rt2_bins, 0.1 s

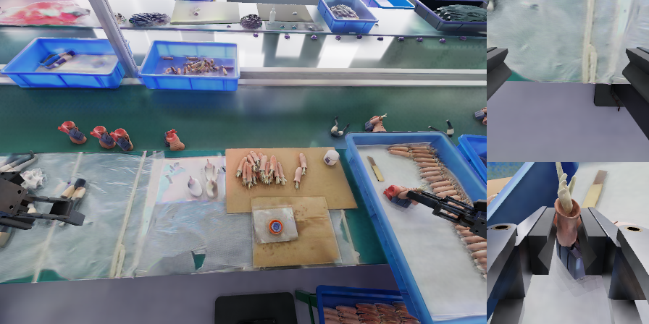R 397 -405 66, 74 49 -46, 36 -86 -36, 17. L 328 462 151, 3 -2 -100, 3 -100 3, 82. Camera 205 115 563, 53 -6 -85, -5 -100 4

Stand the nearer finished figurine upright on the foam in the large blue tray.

0 128 128 127 128 128 129 255 128 128 128 128 128 128 2
